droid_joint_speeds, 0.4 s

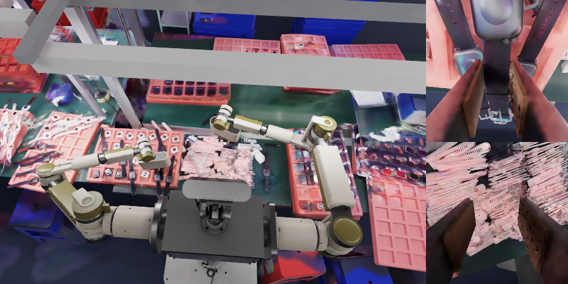R joints -7 92 -71 -100 -88 -83, 499 -25 211, 4 -2 -100, -41 -91 0, 38. L joints 27 37 -117 -71 75 -74, 346 307 97, -6 -10 -99, 17 -98 9, 20. Camera -128 2 1357, 47 2 -88, 7 -100 1

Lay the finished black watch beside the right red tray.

[0.00, 0.00, 0.00, 0.00, 0.00, 0.00, 0.55, -0.17, 0.71, 0.34, -0.04, 0.27, 0.11, 0.83]
